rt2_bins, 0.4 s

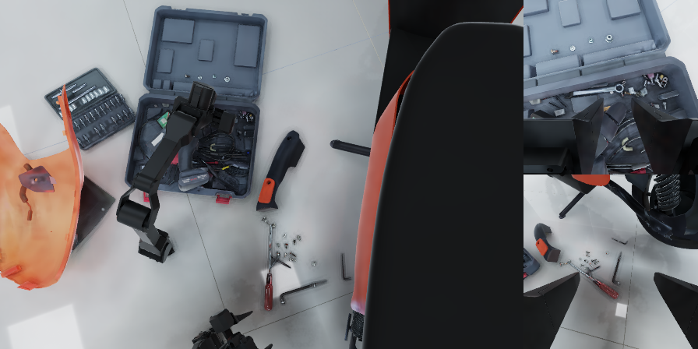R 177 -162 273, 76 2 -65, 2 -100 -1, 86. L 360 446 119, 36 33 -87, 65 -76 -2, 33. Camera 296 23 1217, 9 15 -98, 86 -51 0

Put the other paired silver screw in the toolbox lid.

0 128 128 128 128 128 128 0 132 46 130 126 133 105 159
